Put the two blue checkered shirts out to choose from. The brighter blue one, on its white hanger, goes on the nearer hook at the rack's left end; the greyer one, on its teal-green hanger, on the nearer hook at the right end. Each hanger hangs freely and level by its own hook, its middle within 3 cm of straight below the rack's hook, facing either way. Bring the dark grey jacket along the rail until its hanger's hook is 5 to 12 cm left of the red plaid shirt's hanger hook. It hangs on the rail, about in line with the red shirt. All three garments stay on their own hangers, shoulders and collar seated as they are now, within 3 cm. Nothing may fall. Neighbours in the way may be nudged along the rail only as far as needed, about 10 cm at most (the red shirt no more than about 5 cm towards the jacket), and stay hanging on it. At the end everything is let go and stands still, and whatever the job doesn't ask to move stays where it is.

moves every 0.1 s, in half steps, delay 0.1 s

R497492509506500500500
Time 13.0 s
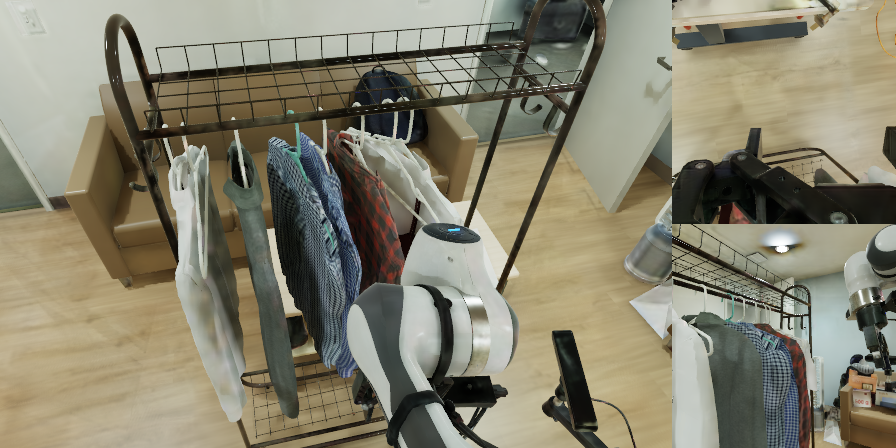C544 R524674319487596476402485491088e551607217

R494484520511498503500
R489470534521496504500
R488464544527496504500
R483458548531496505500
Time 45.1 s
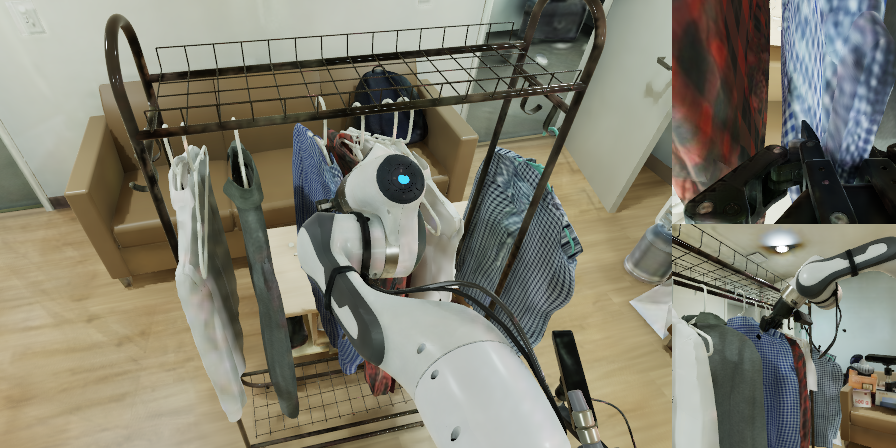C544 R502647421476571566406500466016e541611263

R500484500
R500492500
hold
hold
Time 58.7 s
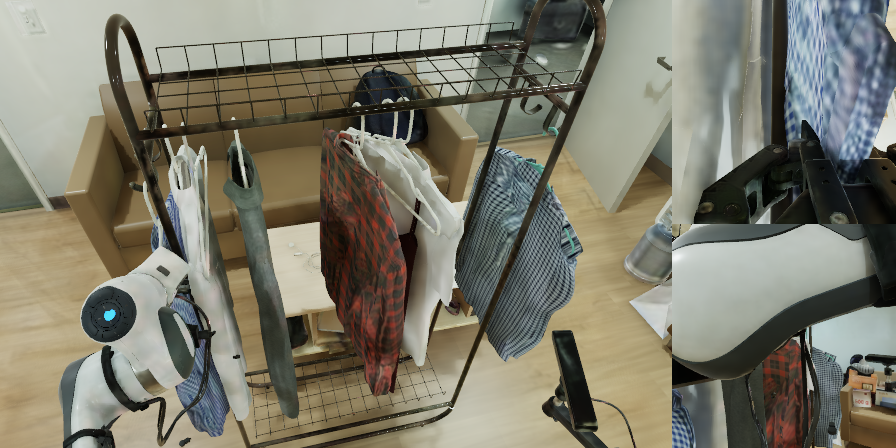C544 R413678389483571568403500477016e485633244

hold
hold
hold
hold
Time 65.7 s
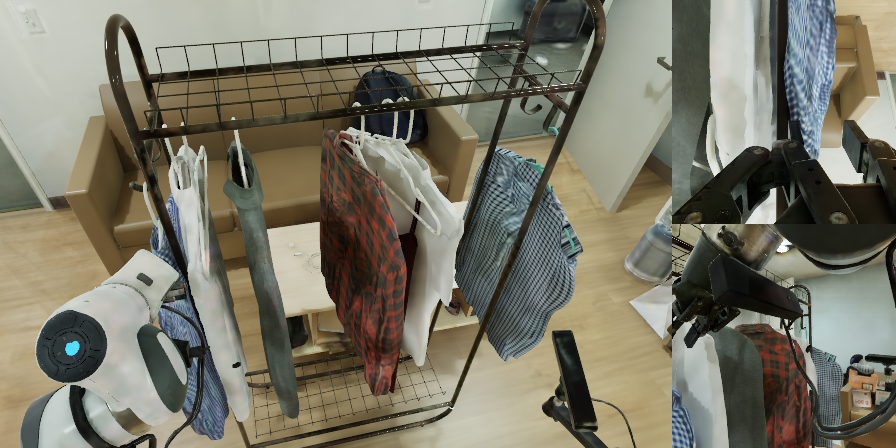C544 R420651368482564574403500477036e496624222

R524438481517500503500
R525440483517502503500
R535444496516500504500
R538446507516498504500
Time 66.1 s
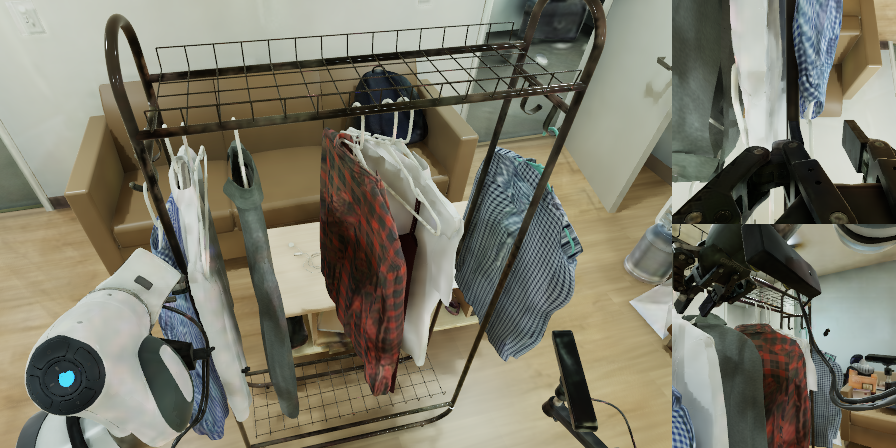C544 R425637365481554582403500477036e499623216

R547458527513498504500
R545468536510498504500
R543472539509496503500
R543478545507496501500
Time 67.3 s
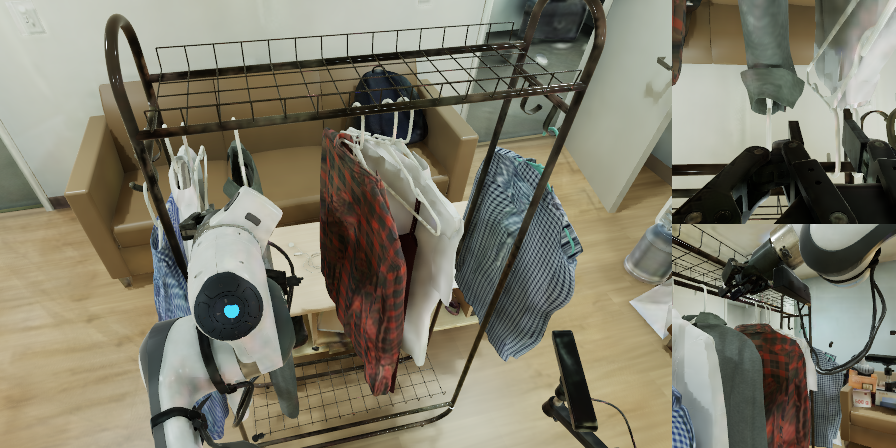C544 R454622393475538589404500473036e512613232

R520492528
R514496520503498500500
R513496518
R510498515503498503500
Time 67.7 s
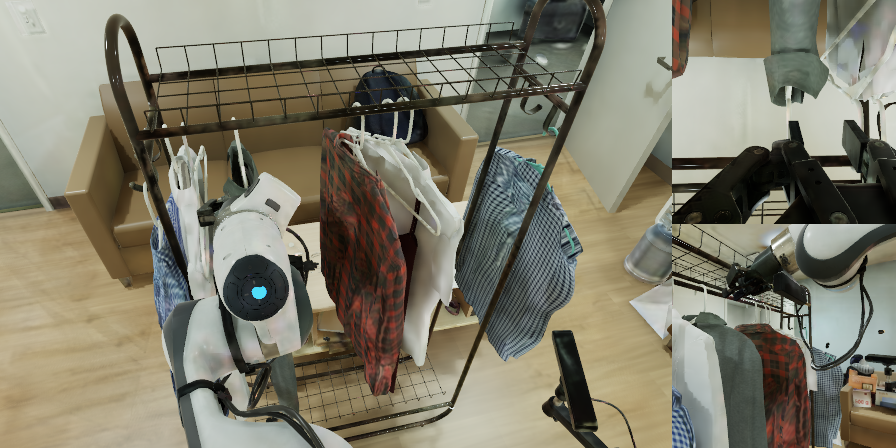C544 R457621398474536589404500472036e516611237

R510496515
R510498513
R507498510
R507498510501500499500
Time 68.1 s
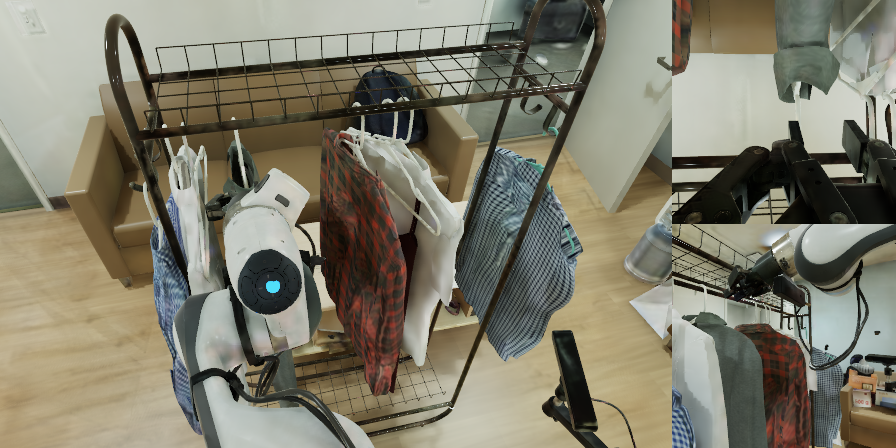C544 R460621400473535590404499471036e517611239

R509498511
R507498510503498500500
R501500507
R500502503
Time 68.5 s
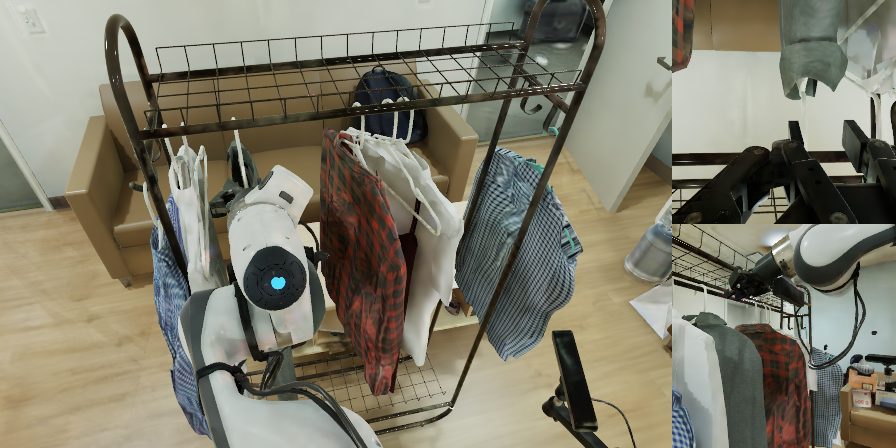C544 R461620402472534590404500471036e518610240

hold
hold
hold
hold
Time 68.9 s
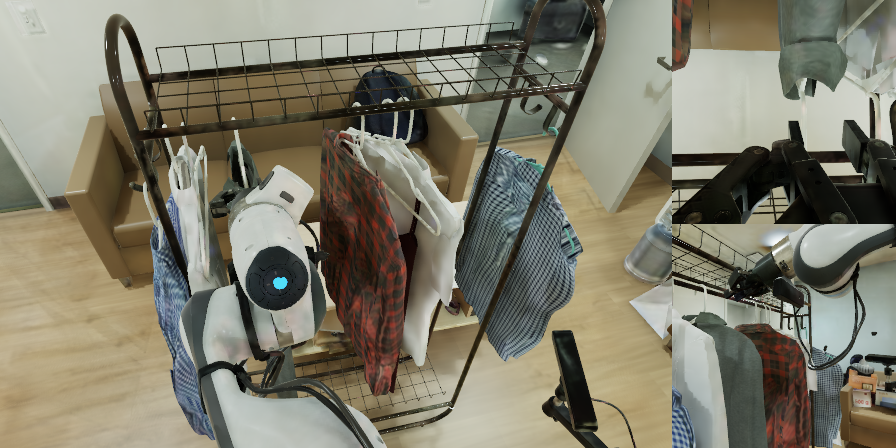C544 R461620402472534590404500470036e518611242

R499502513
R496502524
R486502548
R479502564
R479504567
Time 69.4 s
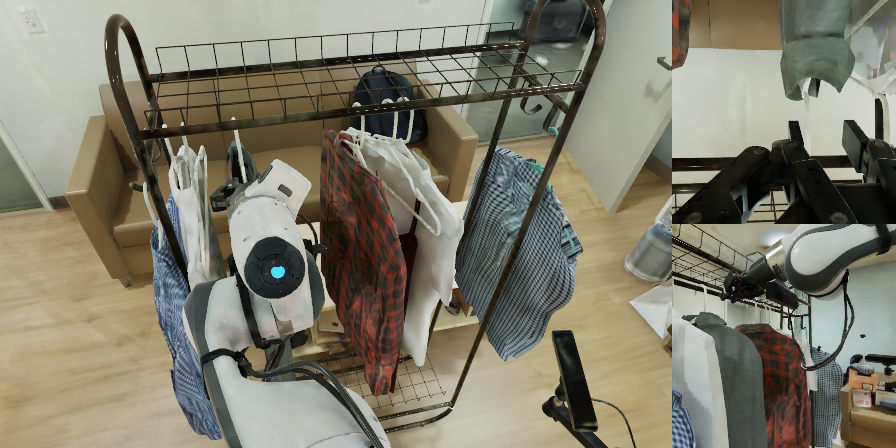C544 R459621410473534590404500471036e516613249

R478504565
R472504562499500501500
R476502558
R485498538
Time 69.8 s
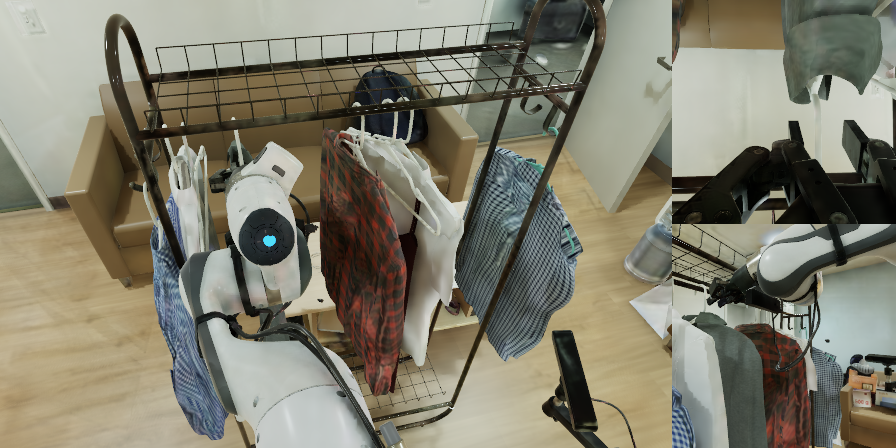C544 R455623424473534590404500472036e512618260

R486496528
R490498527
R490498530
R492498523
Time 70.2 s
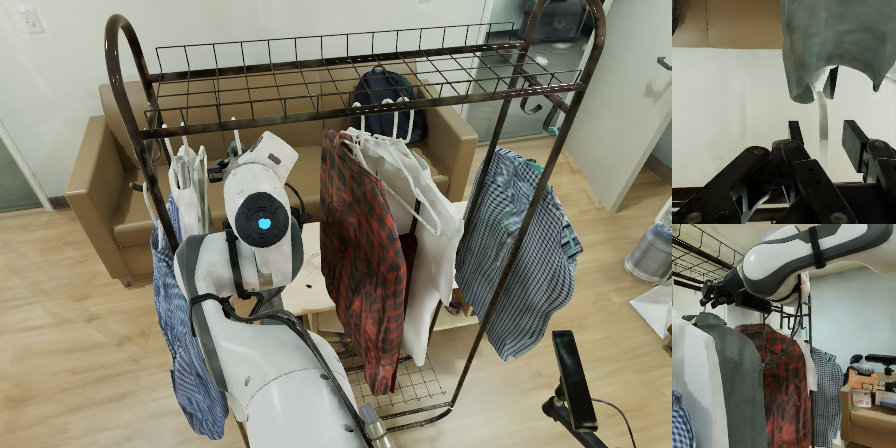C544 R453623430473534590404500471036e509622267

R492496514
R493498513
R493498516
R494498514
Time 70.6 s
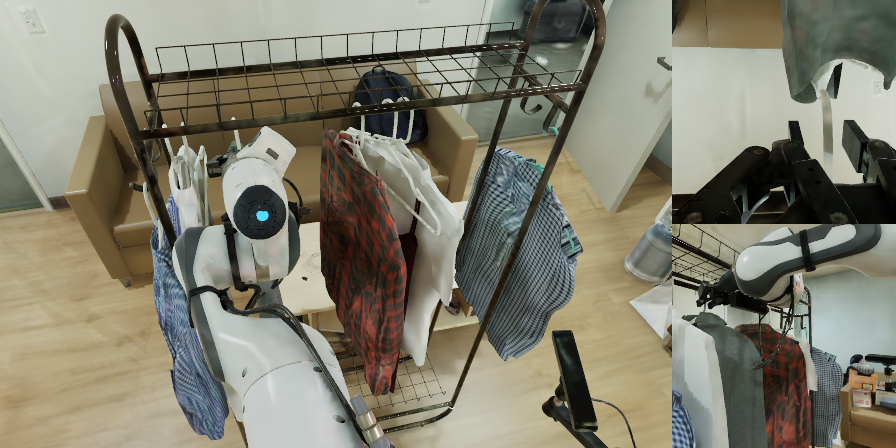C544 R452623433473534590404500471036e507625270

R496498510
R496498507
R494498506500500500464
R496498504500500500464
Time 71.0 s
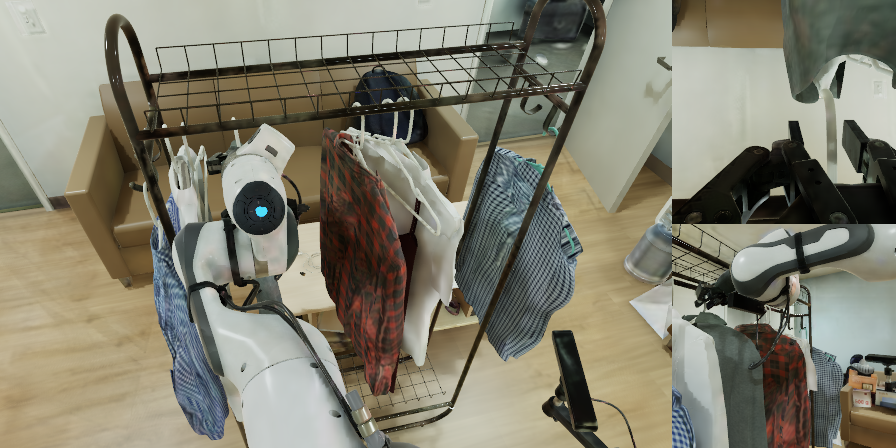C544 R452623434473534590404500471034e507626272

R499498501500500500466
R500498500500500500475
R500498500500500500484
R500498500500500500493
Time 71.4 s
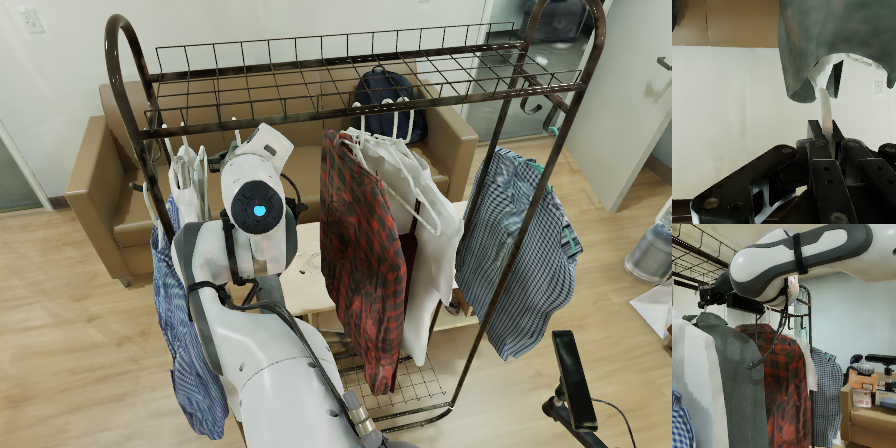C544 R451623434473534590404500471007e506627272

R500498500500500500493
R500490500500500500493
R501482499
R528478505
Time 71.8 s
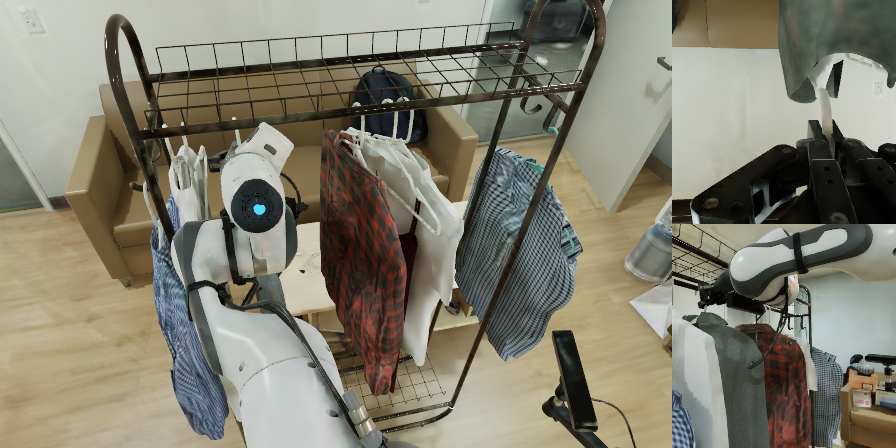C544 R451622434473535590404500471007e507626273

R558476512501498501493
R551484511
R544488507
R542492508503494500493
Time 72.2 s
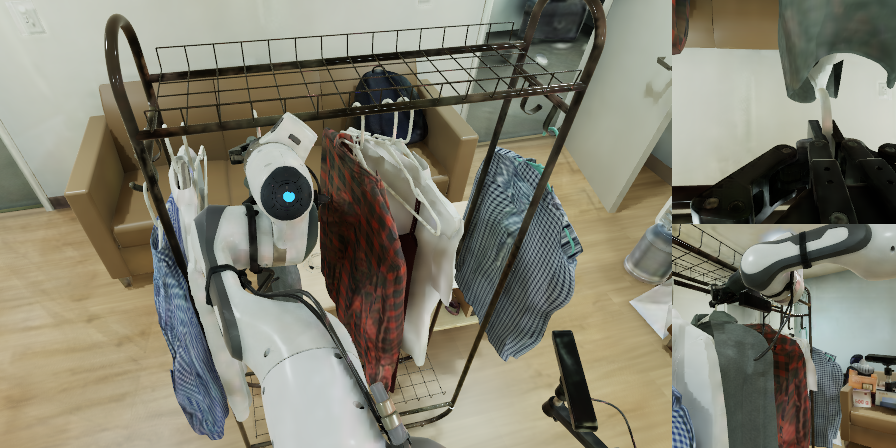C544 R461620437473536589404500471007e512624273

R567492515
R572486515
R558490510501496501493
R554494511501494501493
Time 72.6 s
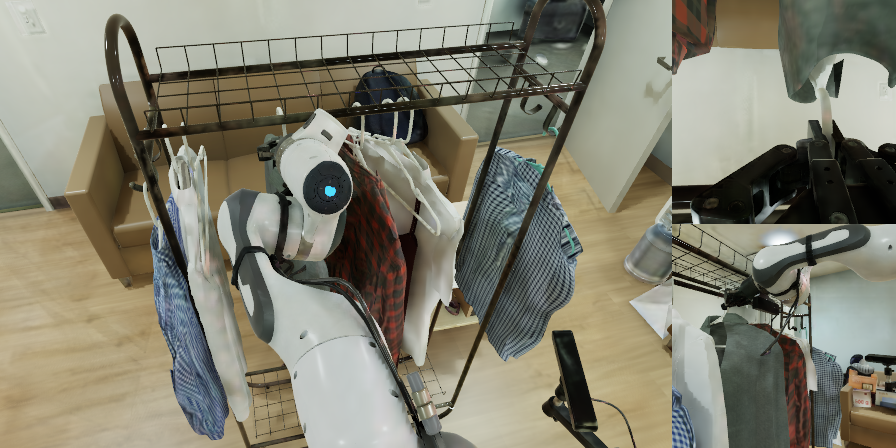C544 R476621440471535589405500469007e517622274

R557490511
R544486507
R531490505
R525490505503496503493
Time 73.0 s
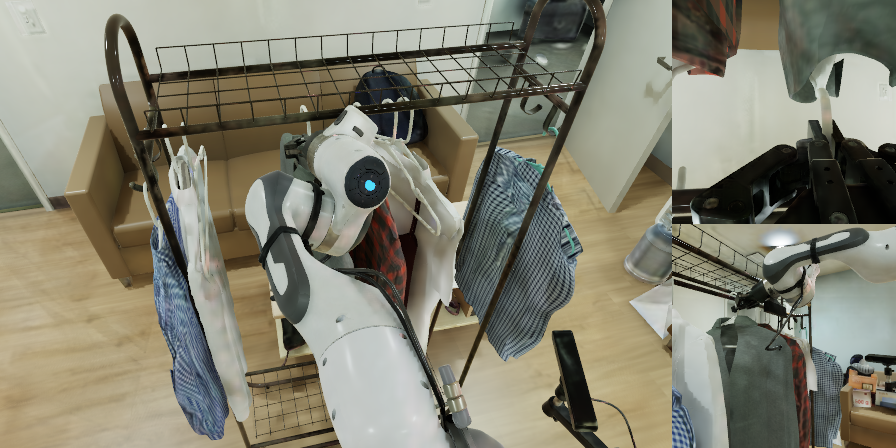C544 R486621443470535588405500468007e522621275

R523490503
R514486500e491502497
R507492499e484502496
R500496500
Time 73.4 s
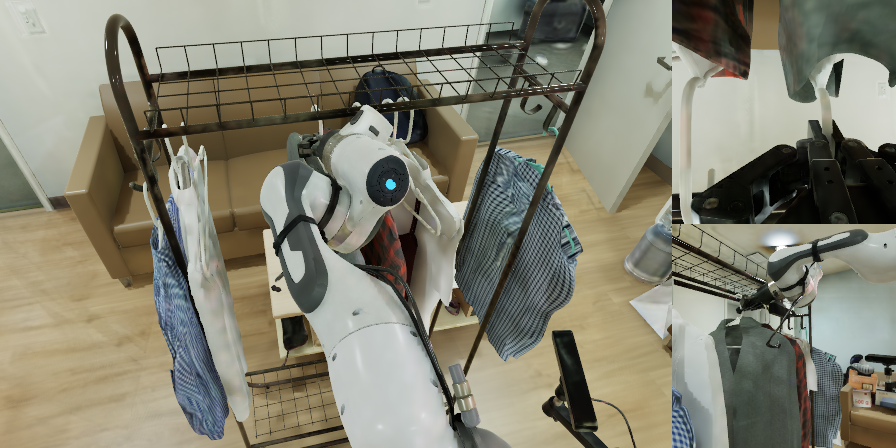C544 R490621443467535588406499466007e522621276

R511500503
R514498503
R504496499
R499500499
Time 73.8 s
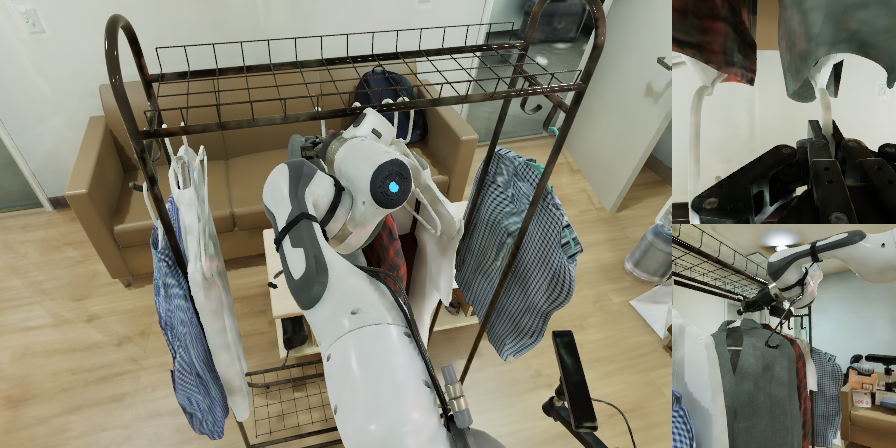C544 R492623444468535588406500466007e521621276

hold
hold
hold
hold
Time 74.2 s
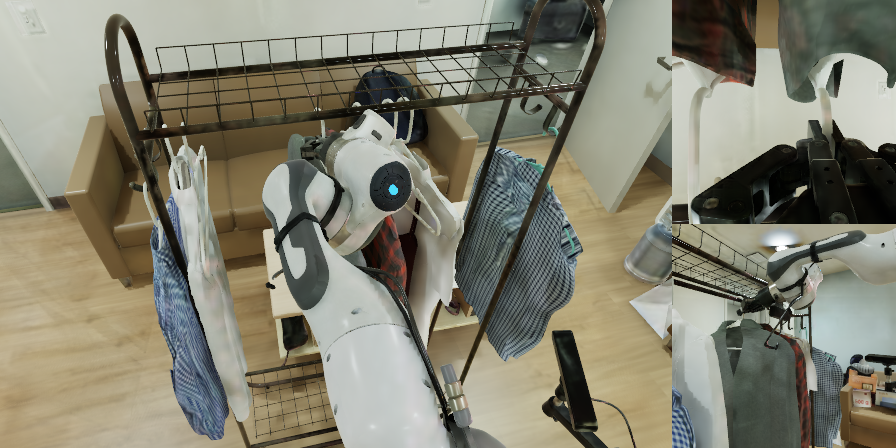C544 R492623444468534588406500466007e522621276

hold
R500498497500500500533
R500498497500500500533
R500498497500500500532
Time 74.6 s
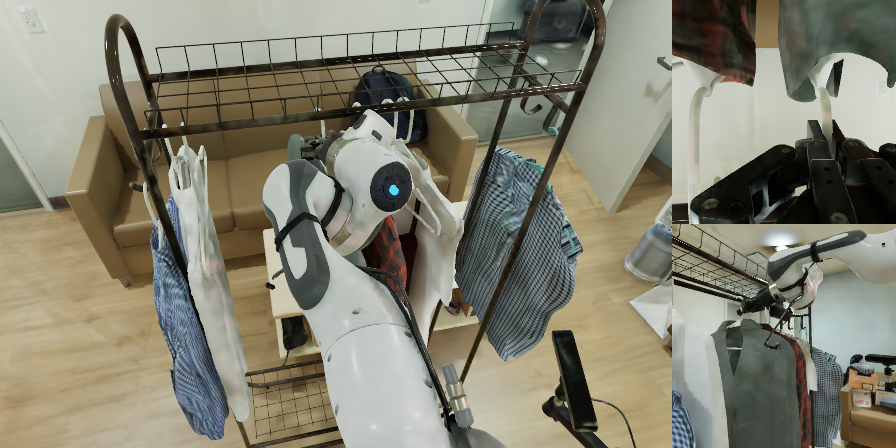C544 R492622444468534588406499466016e522621276

R501506499499500499524
R504504490499500499515
R508498477500500500507
R517498452
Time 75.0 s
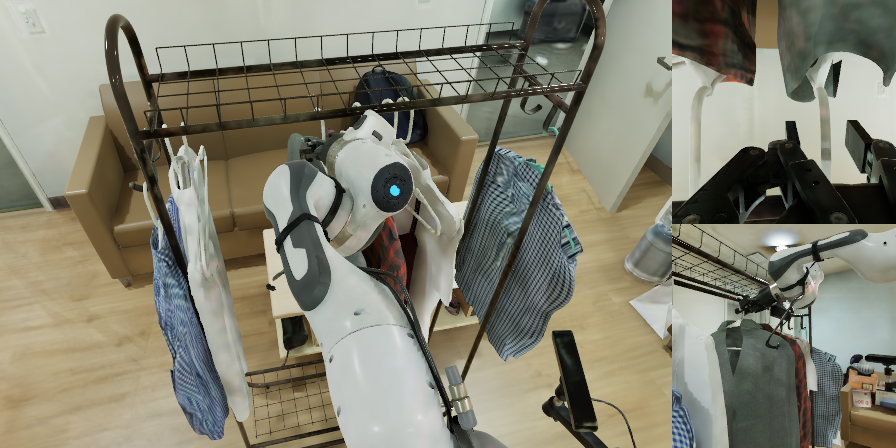C544 R493622442468534588406500466040e524619272

R524500436
R522502438e531464440
R524502439e536468443
R522502438
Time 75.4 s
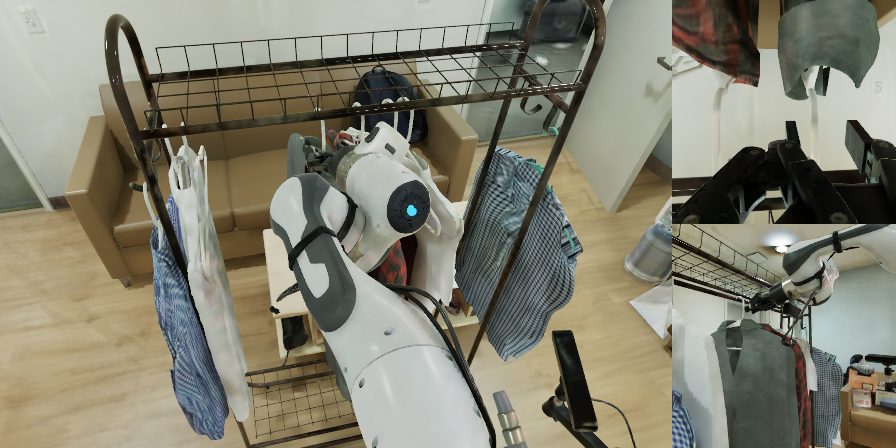C544 R497621430468534588406500466040e532612262

R522502435
R524502439
R521502448
R517502455
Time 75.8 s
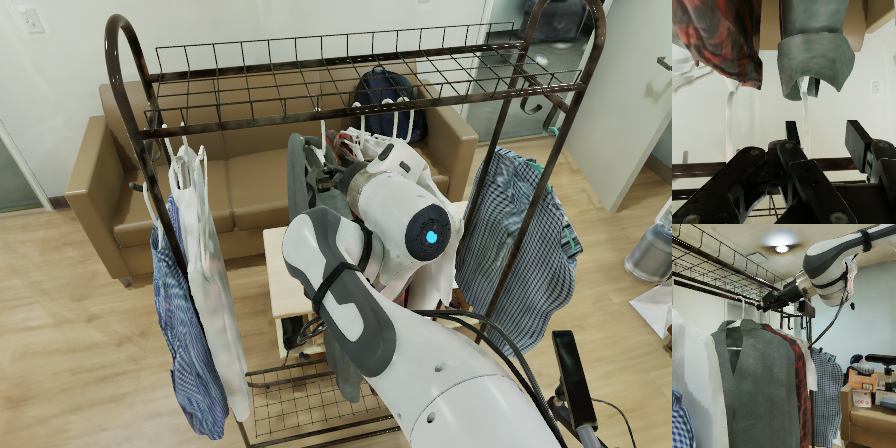C544 R502621417467534588406500466040e543607252

R514502463
R511502477
R507502482
R508500483
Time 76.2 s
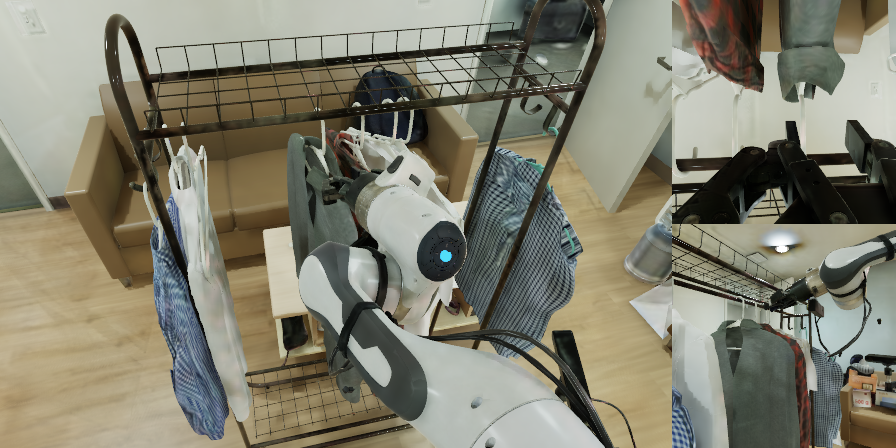C544 R504621411468534588406500466040e551606247

R508500483
R508502486
R506502486
R507502487
